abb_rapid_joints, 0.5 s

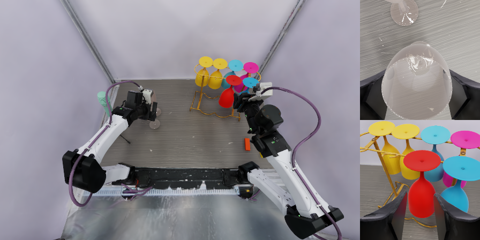R joints 19 41 47 -4 15 1, 298 -244 355, 100 8 3, 8 -100 -2, 39. L joints -17 74 58 -32 1 -1, 320 206 165, 62 -21 -75, -28 -96 3, 67. Camera -112 13 855, 49 2 -87, 0 -100 -3
T_ROB_R: MoveAbsJ [19.3,41.5,46.7,-3.7,15.3,1.0], vmax, fine, tool0;
T_ROB_R: g_MoveTo 38.9;
T_ROB_L: MoveAbsJ [-16.5,73.8,57.9,-32.1,1.2,-1.0], vmax, fine, tool0;
T_ROB_L: g_MoveTo 67.4;

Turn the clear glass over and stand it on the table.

T_ROB_R: MoveAbsJ [19.5,42.6,45.6,-4.4,15.9,0.2], vmax, fine, tool0;
T_ROB_R: g_MoveTo 39.3;
T_ROB_L: MoveAbsJ [-17.3,73.9,56.5,-32.8,-0.2,-0.1], vmax, fine, tool0;
T_ROB_L: g_MoveTo 26.5;
